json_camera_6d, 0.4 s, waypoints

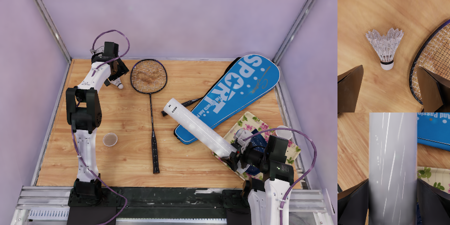R 231 155 894, -71 -25 66, 61 -68 40, 64. L -263 -178 1140, -21 -7 97, 80 -59 13, 78. Camera 982, 1 -50 -86
{"right": {"position": [0.231, 0.155, 0.894], "rotation": [-0.350, -0.690, -0.634, 0.613, -0.680, 0.402], "gripper": 0.064}, "left": {"position": [-0.263, -0.178, 1.140], "rotation": [-0.565, -0.805, -0.182, 0.797, -0.589, 0.131], "gripper": 0.078}}

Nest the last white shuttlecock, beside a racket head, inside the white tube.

{"right": {"position": [0.231, 0.156, 0.893], "rotation": [-0.348, -0.691, -0.634, 0.611, -0.680, 0.405], "gripper": 0.043}, "left": {"position": [-0.279, -0.184, 1.158], "rotation": [-0.589, -0.780, -0.213, 0.768, -0.622, 0.153], "gripper": 0.078}}
